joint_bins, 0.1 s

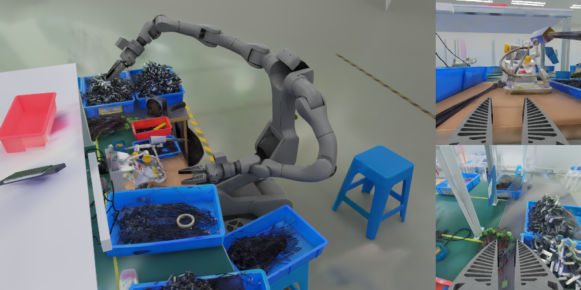R joints 25 -59 -93 -53 72 -54 27, 778 -483 261, 76 13 -64, 17 -99 0, 34. L joints 94 49 39 -120 -30 -10 43, 570 153 8, 100 -9 -2, -9 -100 0, 64. Camera 886 1480 1111, -28 -77 -56, -94 34 0

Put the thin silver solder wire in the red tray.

128 128 128 128 128 128 128 71 128 127 128 130 129 126 128 125
